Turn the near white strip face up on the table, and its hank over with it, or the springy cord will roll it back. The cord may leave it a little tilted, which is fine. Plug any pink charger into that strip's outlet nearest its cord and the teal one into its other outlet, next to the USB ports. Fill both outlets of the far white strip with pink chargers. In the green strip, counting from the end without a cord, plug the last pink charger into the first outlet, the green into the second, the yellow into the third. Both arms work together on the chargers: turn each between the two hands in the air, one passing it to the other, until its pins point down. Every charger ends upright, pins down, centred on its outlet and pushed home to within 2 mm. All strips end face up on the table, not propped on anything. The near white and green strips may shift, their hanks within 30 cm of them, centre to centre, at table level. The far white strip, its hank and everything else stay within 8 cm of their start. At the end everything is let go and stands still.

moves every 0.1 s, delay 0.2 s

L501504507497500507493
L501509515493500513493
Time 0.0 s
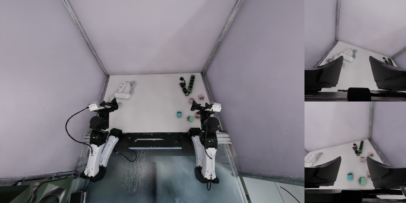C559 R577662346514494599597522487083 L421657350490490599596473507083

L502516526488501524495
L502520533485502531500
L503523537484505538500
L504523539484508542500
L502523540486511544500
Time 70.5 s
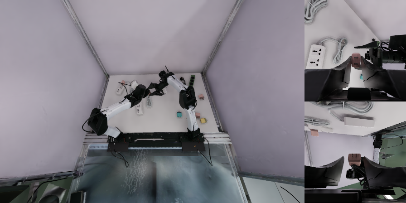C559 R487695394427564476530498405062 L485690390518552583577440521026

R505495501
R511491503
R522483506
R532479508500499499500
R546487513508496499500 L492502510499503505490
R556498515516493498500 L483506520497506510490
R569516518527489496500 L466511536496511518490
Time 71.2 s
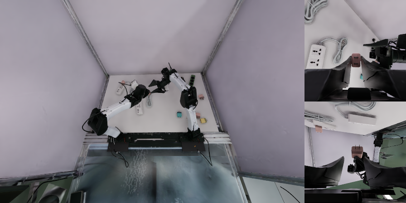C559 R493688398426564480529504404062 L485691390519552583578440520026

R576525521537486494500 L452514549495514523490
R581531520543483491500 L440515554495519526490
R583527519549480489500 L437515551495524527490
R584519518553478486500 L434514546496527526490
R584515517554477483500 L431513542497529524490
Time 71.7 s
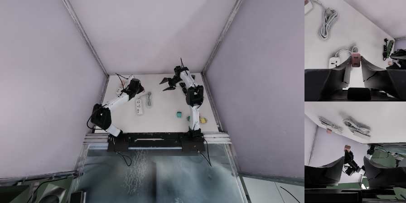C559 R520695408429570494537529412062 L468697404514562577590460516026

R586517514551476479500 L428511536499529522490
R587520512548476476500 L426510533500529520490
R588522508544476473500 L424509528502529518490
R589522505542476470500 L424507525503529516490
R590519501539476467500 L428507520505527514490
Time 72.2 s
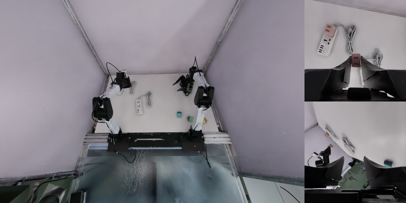C559 R552703412441579520560559446062 L436704418515571569599486493026

R592516499537476464500 L434507518506525512490
R592513495534476462500 L459508517506521508490
R593512492531476460500 L480510518505516505490
R589510488526477460500 L498509516504512502490
R585508487523478459500 L506506515504508500490
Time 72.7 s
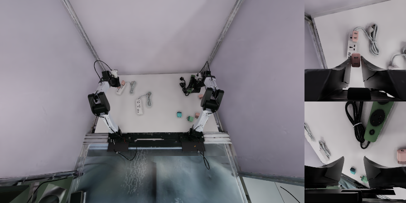C559 R585713408462584539587547484062 L407710425519572567596501471026

R573504488518480463500 L505498514504505499490
R562500489515482466500 L504492514505504499490
R541495496511487475500 L504489513506503499490
R524493499508491483500 L503490511505503498490
R511492502506494489500 L503491510505503498490
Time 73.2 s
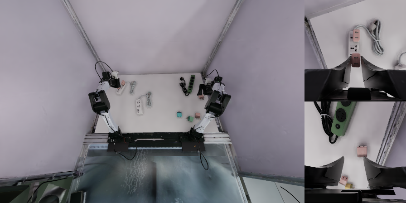C559 R612719401484585550599513509062 L406714427522573564594502465026

R505492502505496493500 L503492509505503498490
R504493501504498494500 L502493509504502499490
R503493500504499495500 L501495506503501499490
R502493500503499496500 L500497504
R502494501502499497500
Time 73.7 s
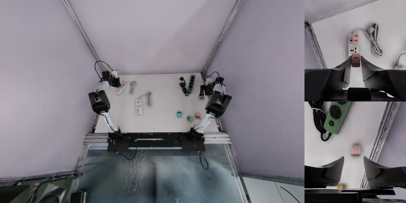C559 R616719401489584553599504515062 L407713429524571566593503463026

R501498501
hold
R499502500
R499502500
R499502500
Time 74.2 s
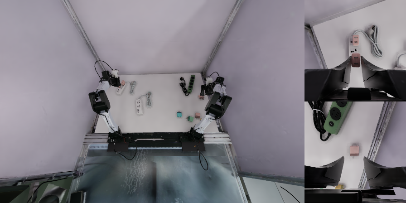C559 R617717401491583555599500516062 L407712430525570567593503463026

R498502500
R498502500
R499502500
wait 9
R499508500 L501501502
R499514500 L502502505
R499524500 L503503509
R500531499 L505503511
R500531499 L506502510
R501526501 L506503508
R502519504 L505502506
R502516505 L503502505
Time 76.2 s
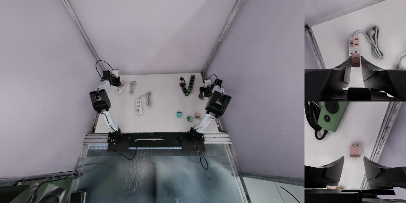C559 R616725400490584553599501516062 L408714432525570566593502462026

R502514504 L502501505
R501512502 L502499505
R501511501 L502501505
R500512501 L502502505
R500513501 L502504505
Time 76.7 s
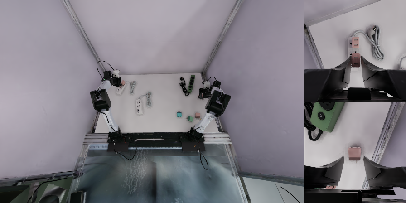C559 R617730400491583554599500516062 L408716433525571566593502462026

R500511500 L502505504
R500509499 L502506503
R500505500 L502505502
R500505499 L503504501
R500505499 L503504500
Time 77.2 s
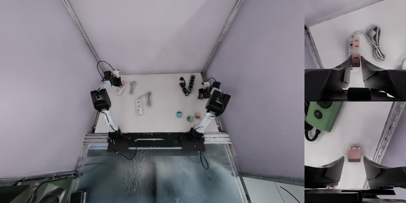C559 R617732401491583555599500517062 L408717434525570567593503462026

R500505499 L503504500
R499504499 L503504499
R500503500 L503505499
L503505499
L502505498
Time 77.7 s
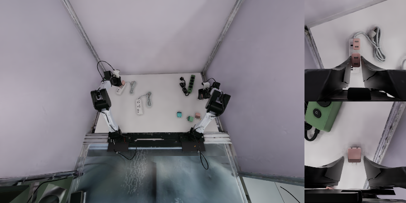C559 R617733401491583555599500517062 L408717435525570567593503462026

L501505497
L500503498
hold
hold
hold
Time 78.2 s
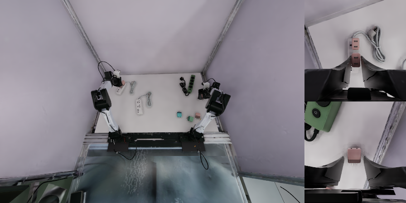C559 R617733401491583555599500517062 L409718434525570567593503463026

R499500499500500501465 L500501500
R499500499500500501465 L500502500
R499500500500500501474 L500505500
R499500500500500501488 L500508500
R499500500500500501488 L500510500
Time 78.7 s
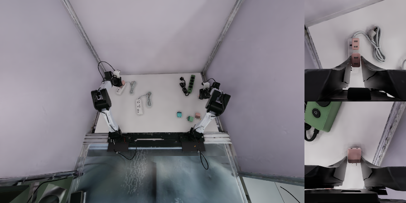C559 R617733401491583555599500517040 L409718434525570567593503463026

R499499500500500501488 L500511500
R498491500 L500509500
R498483500 L499507500
R499466500 L500506500
R499449499 L500504499
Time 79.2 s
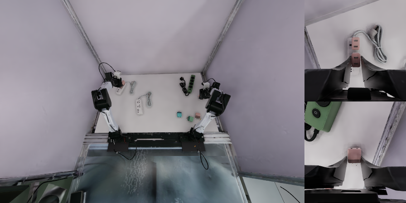C559 R617733401491583555599500516040 L409721434525570567593503463026

R490441510504498501490 L500502499
R479437521509496501490
R457448535514492504490
R437461547518489508490
R424469551520487511490
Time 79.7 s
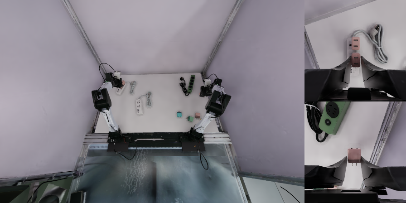C559 R615723403489583555598502517040 L409722434525570567593503463026

R421470553523486512490
R419471546522486514490
R418470542522485515490
R415468535521484516490
R412469529520483516490
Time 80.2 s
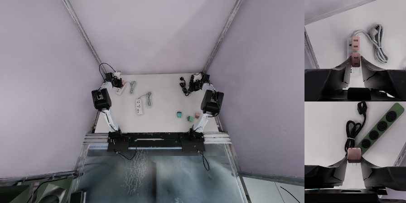C559 R585717418468570564593510535040 L409722434525570567593503463026

R410470519518482517490
R409471513517481518490
R410471504515480518490
R411471498514479518490
R412470488513478518490
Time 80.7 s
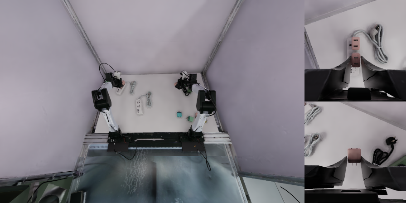C559 R551711423442550564580519557040 L409722434525570567593503463026

R413469481512477518490
R415469472511476518490
R417468467510476518490
R422469459509475517490
R425469453509474517490
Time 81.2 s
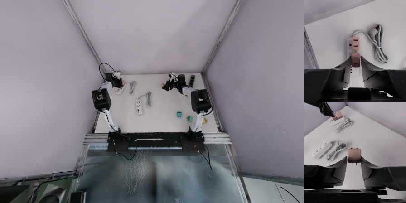C559 R517705415418531547556528578040 L409722434525570567593503463026

R434471450508475516490
R441473449507476515490
R452476453506479513490
R461478458506482511490
R477482474506489508490
